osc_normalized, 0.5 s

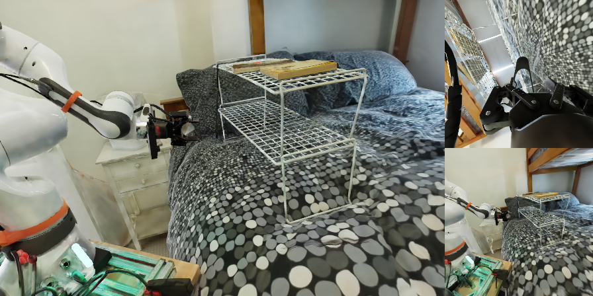R 530 -119 151, 48 -86 -21, 20 33 -92, 85. Camera -215 -561 475, 82 39 -43, 37 -92 -13

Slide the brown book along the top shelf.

[-0.012, 0.013, 0.016, -0.001, 0.002, 0.004, -1.00]
